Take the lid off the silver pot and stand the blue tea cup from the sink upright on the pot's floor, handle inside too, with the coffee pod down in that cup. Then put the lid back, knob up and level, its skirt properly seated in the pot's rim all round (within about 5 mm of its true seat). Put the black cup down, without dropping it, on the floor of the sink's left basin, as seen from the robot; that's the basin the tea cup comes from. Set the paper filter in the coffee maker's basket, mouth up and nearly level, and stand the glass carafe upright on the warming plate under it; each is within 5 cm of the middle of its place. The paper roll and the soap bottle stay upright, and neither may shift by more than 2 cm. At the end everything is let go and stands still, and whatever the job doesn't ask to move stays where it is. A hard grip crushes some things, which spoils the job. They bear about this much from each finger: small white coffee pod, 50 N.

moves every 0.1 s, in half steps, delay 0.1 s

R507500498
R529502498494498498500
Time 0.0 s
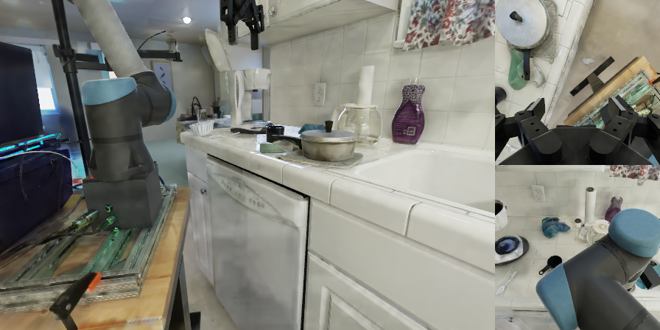C516 R499474412500600501444501417085

R561506497487496495500
R604510502478492492500
R647518512469490486500
R688528534463488480500
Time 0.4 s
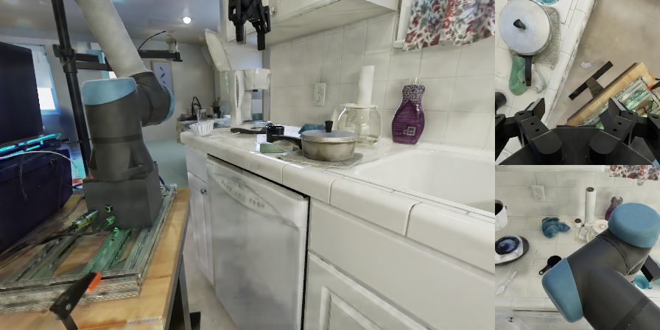C516 R510475412504600493446496416085

R722540563457486471500
R744552601456486462500
R692546593467490468500
R696556628467490462500
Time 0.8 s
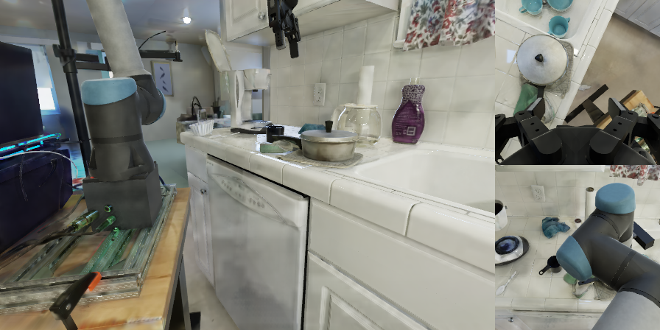C516 R534479419515596478449488415085

R691570665470490459500
R648558640476492466500
R647574678479492460500
R633586710481492454500
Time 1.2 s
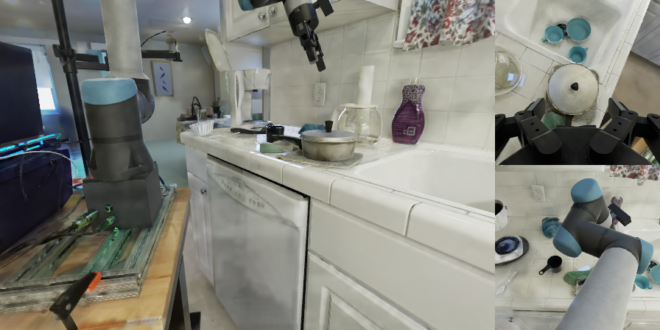C516 R555486436531590468451486414085

R600572674486492463500
R586584700488492457500
R566592712491492456500
R547600724494492453500
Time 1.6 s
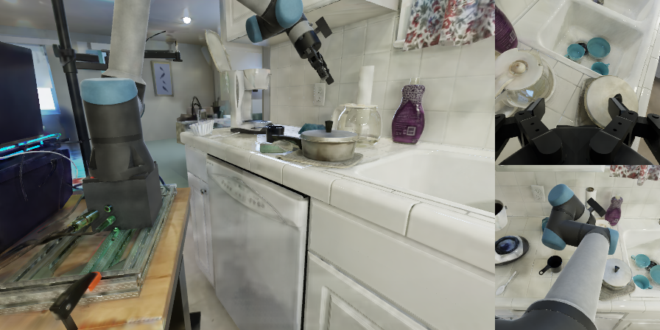C516 R568495459547581464451489413085

R529600720498494454500
R510590691499494461500
R499570647500496470500
R494548596501498481500
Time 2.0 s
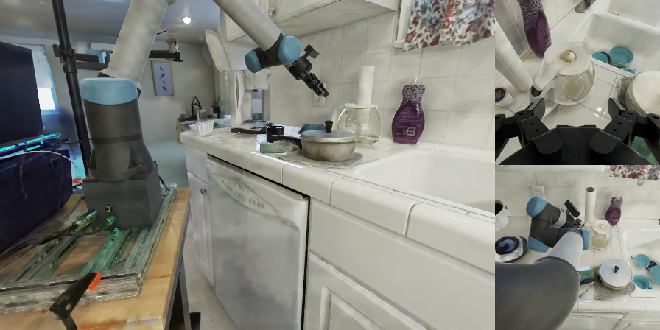C516 R572506484562570465453497412085

R494530555500498489500
R496518528
R497510514
R498506506
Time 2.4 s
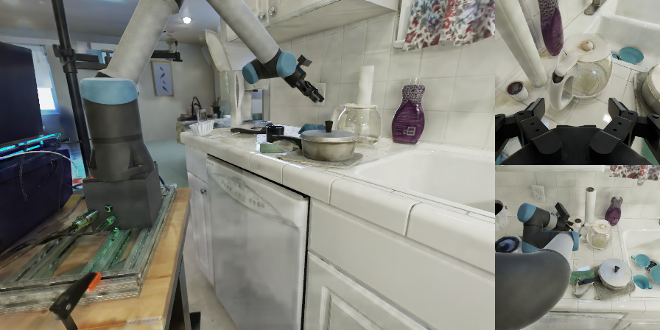C516 R571509491565567465453499412085

R499506504
R499504502
hold
hold
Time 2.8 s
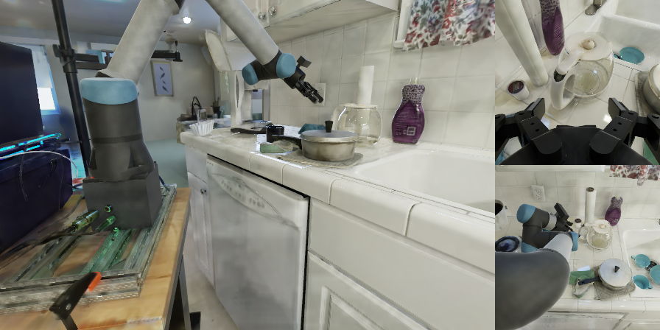C516 R571509491565567465453499412085

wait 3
R509500503497512497495
R521502508496524494495
R524502509494528493495
R531502514493534491490
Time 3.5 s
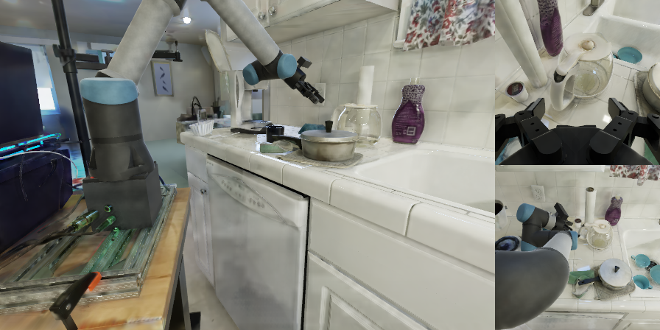C516 R572510492564566461448499414080

R535502515491538490495
R533502514491536490500
R535502515489538489491
R536502518489540489500
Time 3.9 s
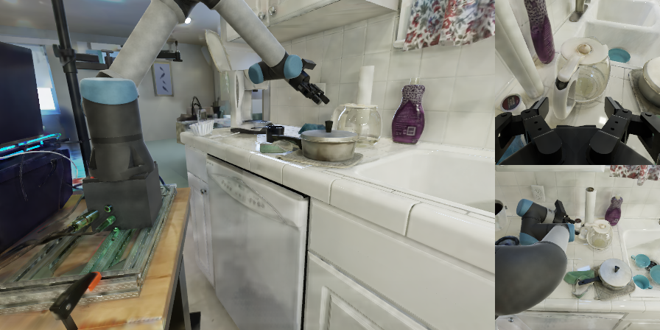C516 R577510494559561447434498425075

R532502516490536492500
R535504515488538491491
R537504516489540489495
R534504513490536492495
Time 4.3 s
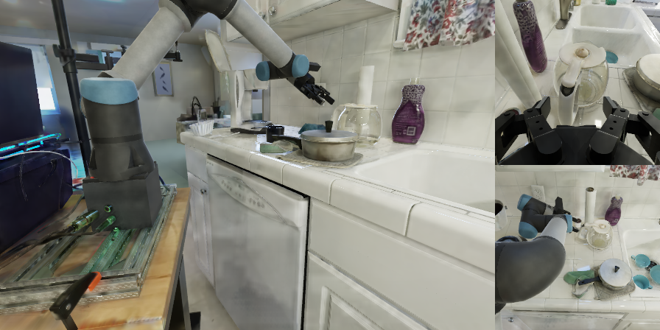C516 R581510495553558437424498435071

R535508504490534492491
R536512496492530493495
R536516490492528493500
R538520484492528493500
